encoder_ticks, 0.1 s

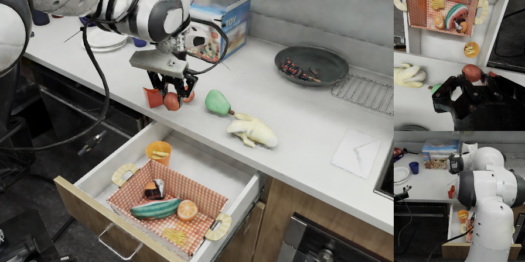R joints 5 27 17 -98 -8 123 -4, 620 232 275, -2 2 -100, -48 87 3, 42. Camera 222 -388 811, 46 59 -66, 79 -61 0
2108,2356,2241,933,1956,3447,2007,42

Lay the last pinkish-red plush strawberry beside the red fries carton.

2146,2463,2217,1038,1920,3455,2047,2
